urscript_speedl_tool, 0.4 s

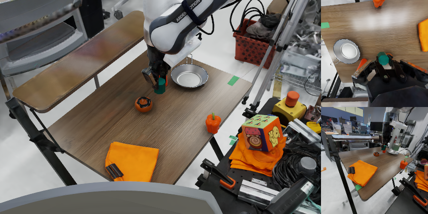R 0 765 909, 1 100 2, -62 2 -79, 38. Camera 865, 0 69 72, 100 0 0

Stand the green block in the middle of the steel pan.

speedl(in_tool([-0.016, -0.227, 0.012, 0.00, 0.00, 0.09]), a=5)
rq_move(255)
